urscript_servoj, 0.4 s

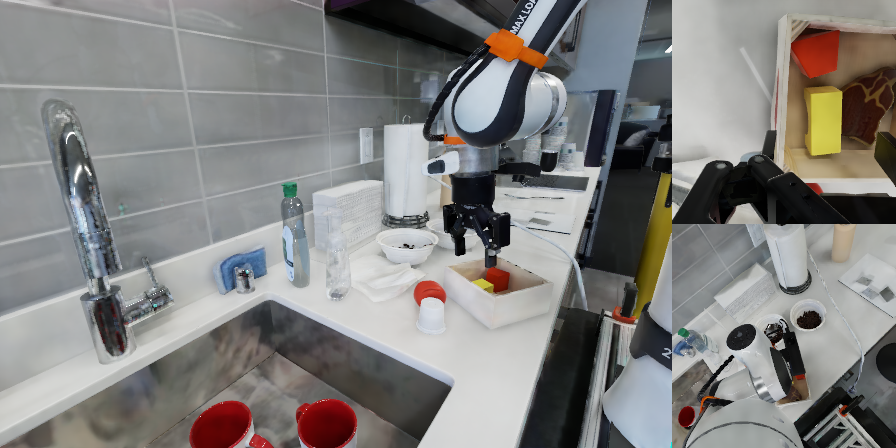R joints -7 -14 -20 -165 -14 145 -79, 290 -141 82, -12 -1 -99, -89 44 10, 70. Camera 97 456 353, 65 -70 -31, -74 -67 -4
servoj([-0.1165, -0.2458, -0.3479, -2.8745, -0.2529, 2.5328, -1.3736])
rq_move(42)

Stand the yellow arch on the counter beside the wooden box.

servoj([-0.1886, -0.2997, -0.2807, -2.9911, -0.4495, 2.6679, -1.2646])
